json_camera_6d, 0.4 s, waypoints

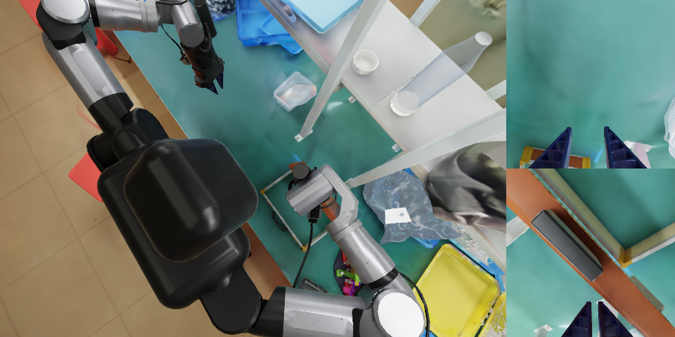R 207 42 813, 25 5 97, -97 -4 25, 8. L -131 -300 897, 14 32 94, 58 -79 19, 29. Camera 1044, 0 -23 -97
{"right": {"position": [0.207, 0.042, 0.813], "rotation": [-0.048, 0.998, -0.040, -0.968, -0.037, 0.248], "gripper": 0.008}, "left": {"position": [-0.131, -0.300, 0.897], "rotation": [-0.804, -0.514, 0.299, 0.578, -0.795, 0.185], "gripper": 0.029}}

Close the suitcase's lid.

{"right": {"position": [0.191, 0.055, 0.817], "rotation": [-0.058, 0.995, -0.076, -0.979, -0.042, 0.199], "gripper": 0.009}, "left": {"position": [-0.131, -0.299, 0.897], "rotation": [-0.803, -0.515, 0.301, 0.579, -0.794, 0.185], "gripper": 0.029}}
